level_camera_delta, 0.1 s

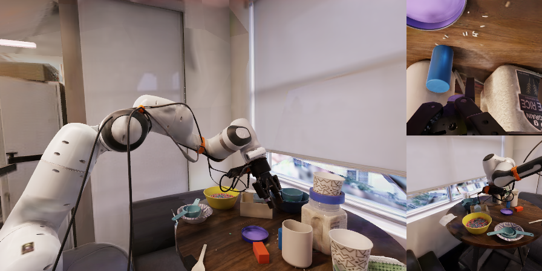R 258 300 705, 32 87 -38, 74 2 67, 57. Camera 407, 0 7 100, 100 2 0

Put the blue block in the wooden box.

R488511455504516501501
